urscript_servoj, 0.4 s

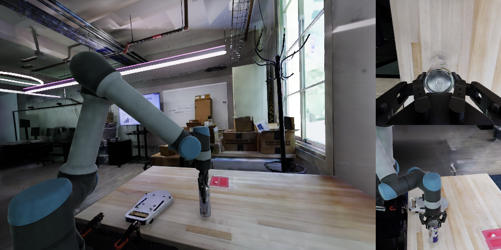R joints -238 -72 115 -133 -90 -148, 384 -369 132, -1 0 -100, 100 0 -1, 50. Camera -211 -498 473, 95 31 -4, 30 -95 -6
servoj([-4.1607, -1.2597, 2.0111, -2.3158, -1.5746, -2.5887])
rq_move(106)

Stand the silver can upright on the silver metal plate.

servoj([-4.1605, -1.3096, 1.9832, -2.2451, -1.5746, -2.5884])
rq_move(226)
